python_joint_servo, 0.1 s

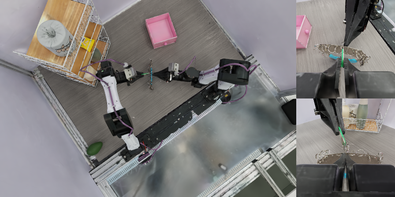R joints 44 92 17 80 -4 1, 279 -22 142, 67 74 8, 74 -67 -1, 2. L joints -17 118 96 -79 78 100, 312 42 170, -33 -92 -21, -94 33 2, 3. Camera 90 154 1181, 9 -6 -99, -58 -81 0
right.servo_j([0.761, 1.606, 0.297, 1.398, -0.073, 0.013])
right.gripper.move(0.002)
left.servo_j([-0.295, 2.066, 1.683, -1.370, 1.360, 1.741])
left.gripper.move(0.003)

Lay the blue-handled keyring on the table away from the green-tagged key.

right.servo_j([0.765, 1.607, 0.299, 1.431, -0.070, 0.010])
right.gripper.move(0.000)
left.servo_j([-0.289, 2.081, 1.692, -1.410, 1.313, 1.795])
left.gripper.move(0.000)
